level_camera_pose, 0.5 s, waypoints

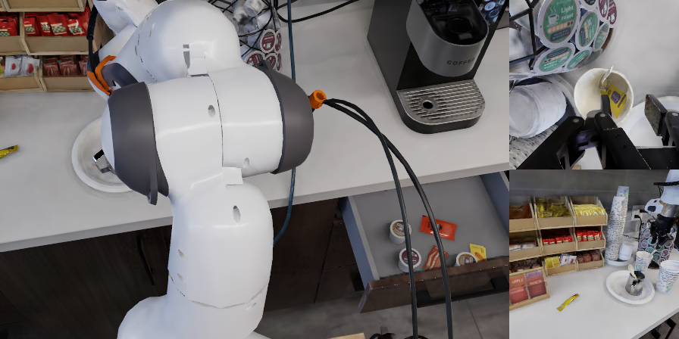R -161 913 831, 19 95 26, -9 28 -96, 39. Camera 1107, 0 83 55, 100 0 0
R460728458519595526491528404039

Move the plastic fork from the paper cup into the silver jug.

R465732462521594526504526403038
